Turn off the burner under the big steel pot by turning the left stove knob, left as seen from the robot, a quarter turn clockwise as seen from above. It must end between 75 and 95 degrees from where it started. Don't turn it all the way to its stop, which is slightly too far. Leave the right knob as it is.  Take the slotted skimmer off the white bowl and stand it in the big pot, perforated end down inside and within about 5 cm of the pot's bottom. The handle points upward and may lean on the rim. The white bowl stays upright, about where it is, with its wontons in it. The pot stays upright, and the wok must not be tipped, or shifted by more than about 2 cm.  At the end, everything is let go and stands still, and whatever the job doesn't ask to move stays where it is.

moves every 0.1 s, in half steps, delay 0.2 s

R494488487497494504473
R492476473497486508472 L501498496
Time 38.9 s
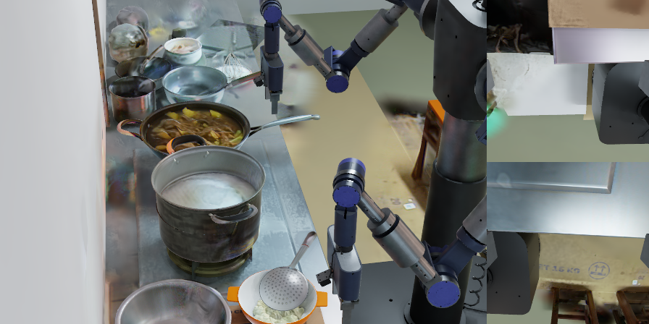C534 R525822815501600501482499598090e579807832 L558822583503600501488500599090e613808584

R484458455494478513490 L501496496
R478444442492472515500
R476440438492472517500
R476442438493472519500e459478492
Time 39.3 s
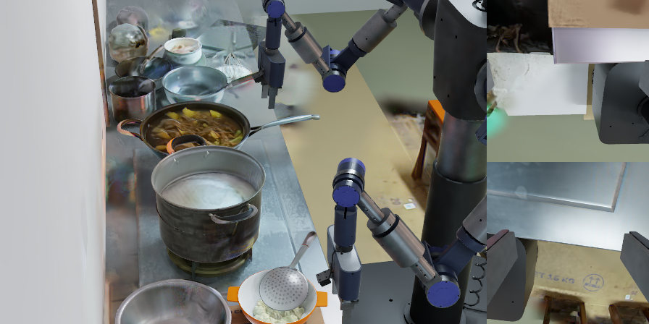C534 R521814807492600496468501595064e574805830 L558822583503600501488500599090e613808584

R476442438494470517500e458476496
R476440440492470517500
R483454451494478513500
R489468464497484510500
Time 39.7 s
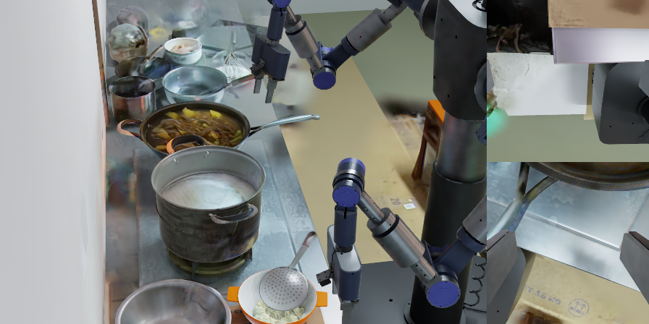C534 R516801794481597487448501585063e567800827 L558822583503600501488500599090e613808584

R495482481497490506500e487490506
R501496494e494496511
hold
hold
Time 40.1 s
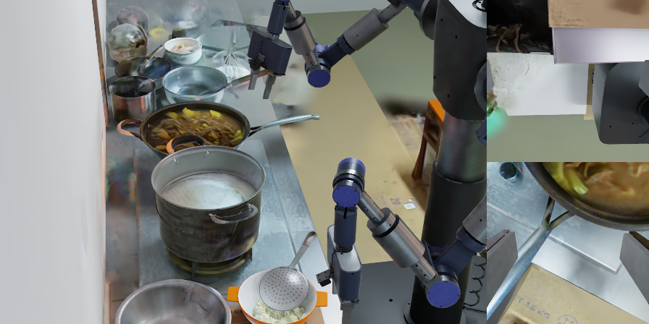C534 R514797789477596484441500581063e563798825 L558822583503600501488500599090e613808584

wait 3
R499500494e498498498
R493502475502490502500e494496497
R487504452501478504500e489494494
R483508431501470504500e485490494
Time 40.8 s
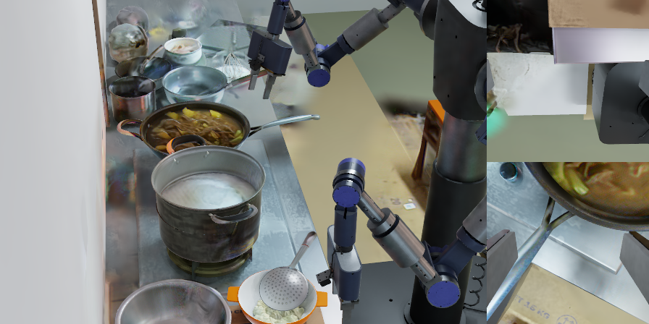C534 R513797785477596483437499578063e562797825 L558822583503600501488500599090e613808584

R484514411503462505500e479486493
R488520395503456506500e477484493
R494528386503452506500e475482492
R500538381504450503500e471478492
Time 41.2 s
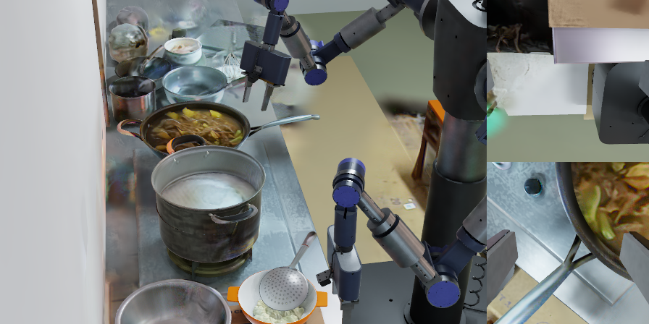C534 R510800768478595479419495559063e558795824 L558822583503600501488500599090e613808584

R508548382504452501500e469474492
R515560391504454499500e468474496
R520568402505458497500e468470498
R520574418505464497500e468470500
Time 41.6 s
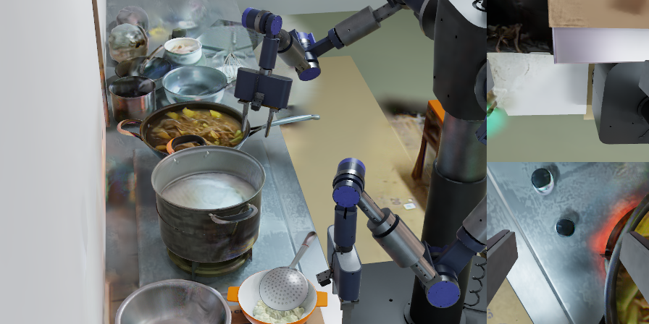C534 R512811742487596475403493525063e552790822 L558822583503600501488500599090e613808584

R515580435505468495500e468468500
R509582451505474495500e469468502
R501578466505480495500e471468502
R495572481505484495500e473468502
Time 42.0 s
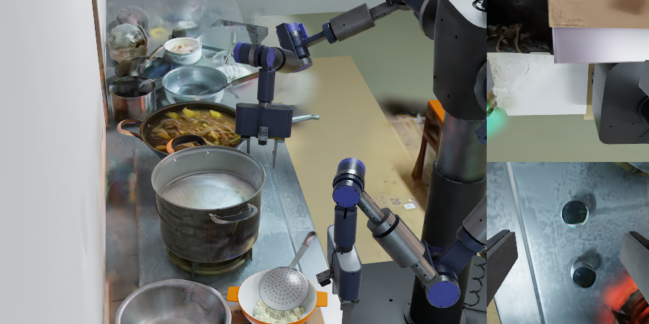C534 R515828727496597475400496500063e545783822 L558822583503600501488500599090e613808584

R487566492505490497500e477470505
R482556499502494498500e481474505
R481544505502496498500e485478504
R483530506e488484502
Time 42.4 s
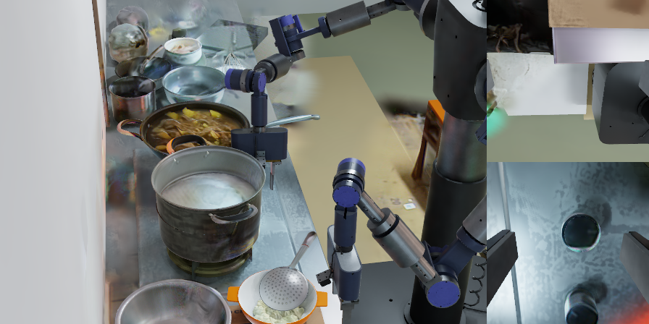C534 R513843724501597478400499491063e540778823 L558822583503600501488500599090e613808584

R492516503e494490501
R498506502e498496500
hold
hold
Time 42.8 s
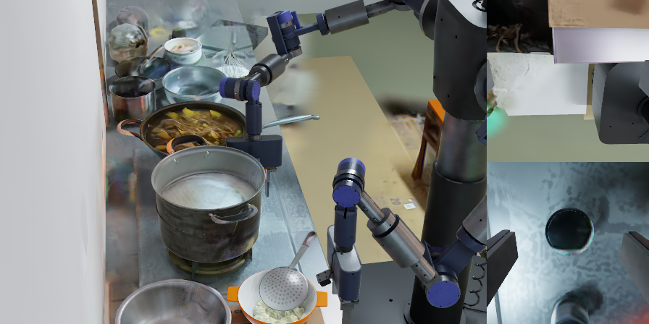C534 R511847725502598479400500490063e538775823 L558822583503600501488500599090e613808584

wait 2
R500512500
R498524500
R498520498e522530489
R503520496e529540484
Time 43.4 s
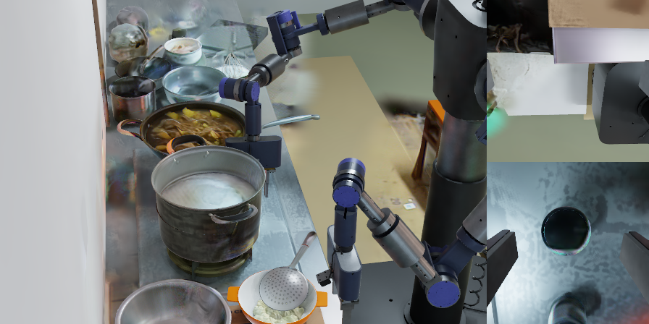C534 R509850726501598479400499491063e540777823 L558822583503600501488500599090e613808584

R505526495
R503526496
R501516496
R501514496e527532482
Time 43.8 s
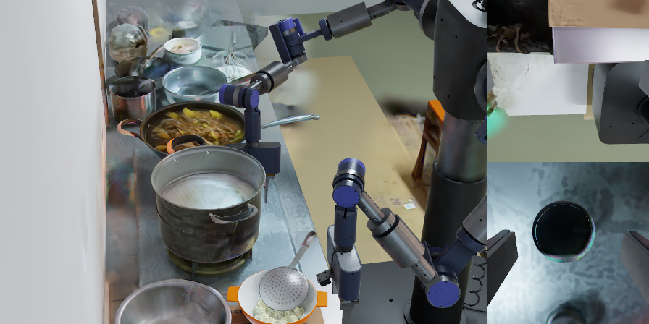C534 R510854725502598479400500491063e544782821 L558822583503600501488500599090e613808584

R501516496e533538478
R506520497
R504518499
R500506498500498500465
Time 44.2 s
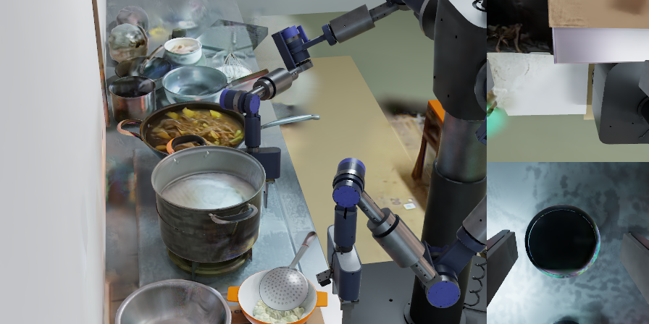C534 R510858725502598479400500491063e547786819 L558822583503600501488500599090e613808584

R500502500500498500465
R502500498500500500484
R498500500500500502488
R498500500500500500488
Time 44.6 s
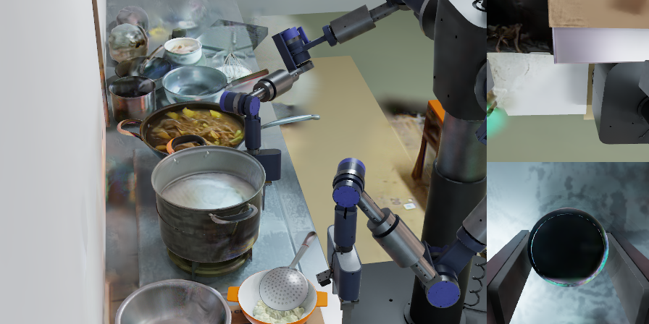C534 R511859724502598479400500490041e548787818 L558822583503600501488500599090e613808584

R498500500500500500488
R498500500500512502490
R498500500500522500490
R498500500500526500490e519518495
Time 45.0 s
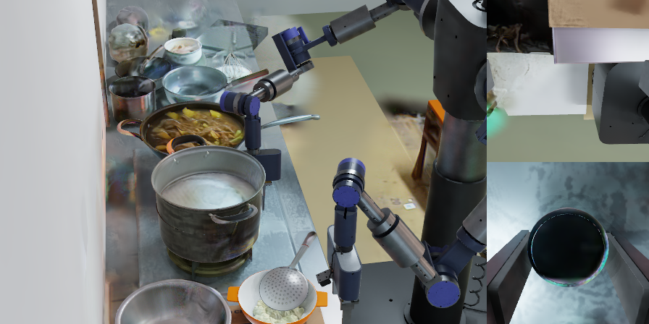C534 R511859724501598479400500495041e548787818 L558822583503600501488500599090e613808584

R498500500500534502490e523522495
R498500498500536500490
R498502500500532500490
R498502500500534500490
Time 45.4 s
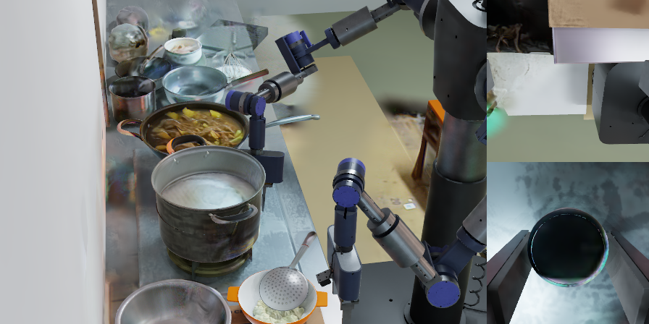C534 R511859724497598480401500517041e551790818 L558822583503600501488500599090e613808584

R498500500500534502490
R498500500500536502490
R498500498500534500490
R496500499500532500490
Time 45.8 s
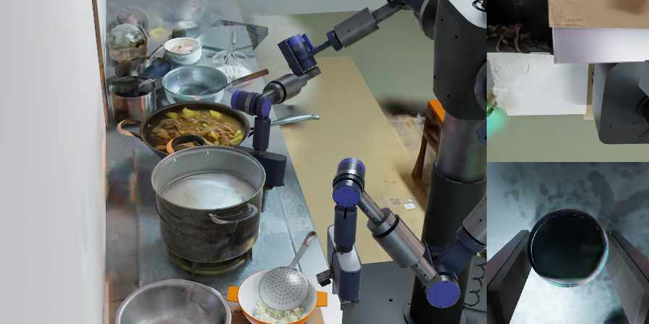C534 R511859724491598482410500544041e554793817 L558822583503600501488500599090e613808584

R496500499500534502490
R498500498500534502490
R498500498500532502490
R496500499500534502490
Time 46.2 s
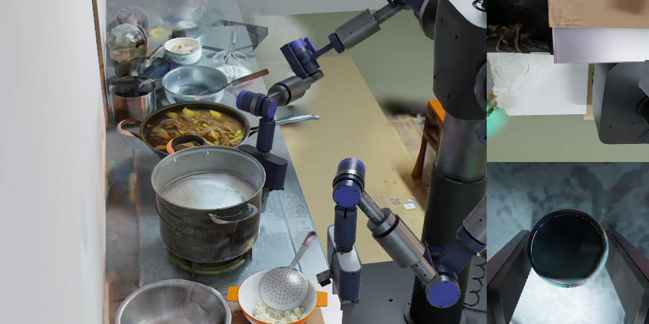C534 R511859724487598485427500568041e557795814 L558822583503600501488500599090e613808584

R496500499500534500490
R496500499500532500490
R496500499500534502490
R498500498500534502490
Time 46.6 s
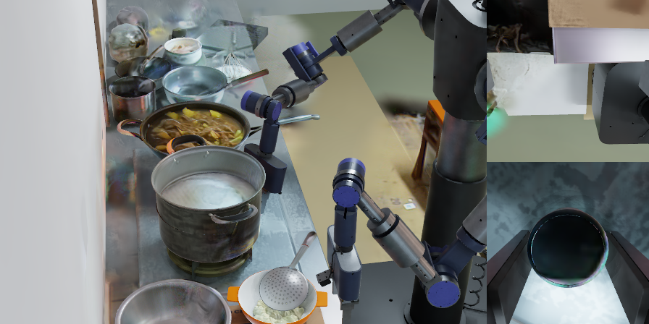C534 R511859724484598489444500583041e559796811 L558822583503600501488500599090e613808584

R498500498500532502490
R496500497500532502490
R496500499500534500490
R498500498500524500490
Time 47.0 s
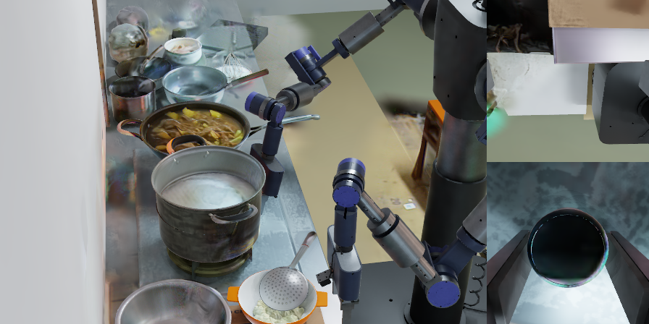C534 R512859724481598494472500596041e561798807 L558822583503600501488500599090e613808584

R498500498500514502490
R496500499500506502518
R496500499500500500518
R500500500500500500506
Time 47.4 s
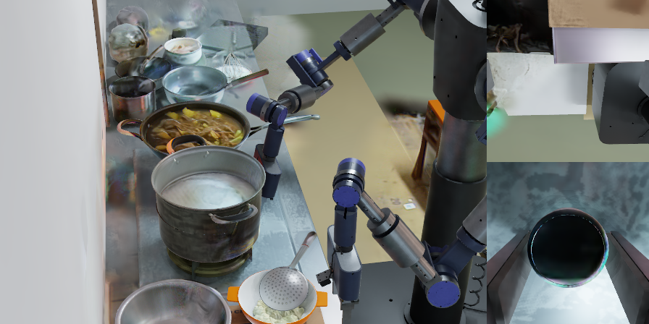C534 R511859724479598496481500598052e562798805 L558822583503600501488500599090e613808584

hold
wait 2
R506472501
R512442502
R506462501
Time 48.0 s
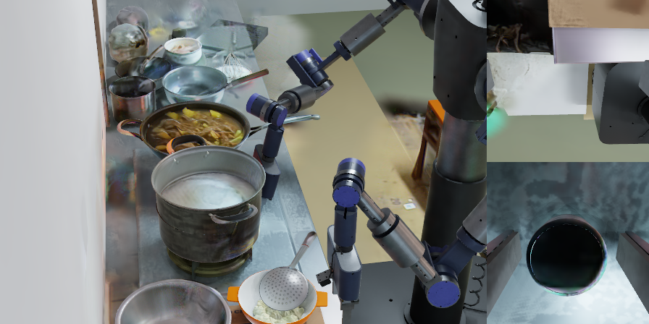C534 R512855724479598496481499598059e562797804 L558822583503600501488500599090e613808584

R502492500
hold
hold
R502484500
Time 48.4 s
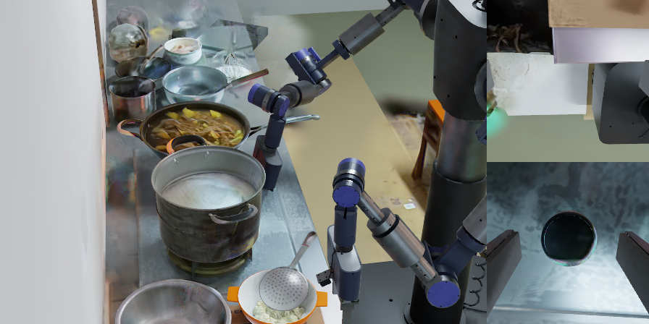C534 R511851724479598496481500598059e560796804 L558822583503600501488500599090e613808584

R506470503
R508446513500498500500
R509424523498496502500
R504422547497492508500
R499428566497488510500
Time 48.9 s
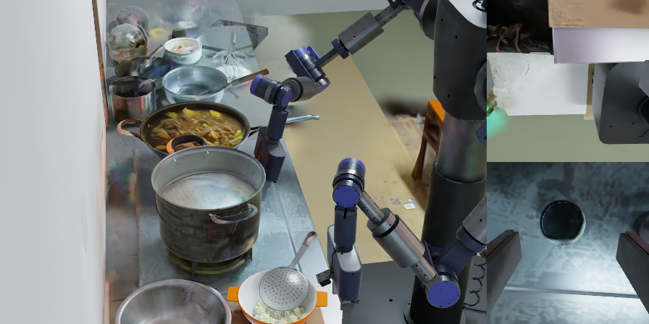C534 R514840726479598495480500598059e558795808 L558822583503600501488500599090e613808584

R494430574497486510500
R493430578497486510500
R493430580497488510500
R493432580497488510500
